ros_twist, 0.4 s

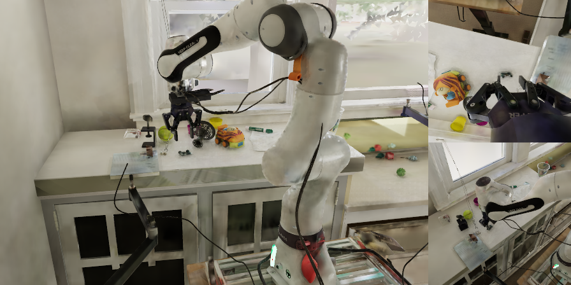R 437 248 76, -1 -4 -100, -13 99 -3, 55. Camera -773 439 523, 91 -23 -36, -24 -97 0

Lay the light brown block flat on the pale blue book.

twist: {linear: {x: -0.021, y: -0.117, z: 0.000}, angular: {x: 0.01, y: 0.00, z: 0.18}}
gripper: {position: 0.055}
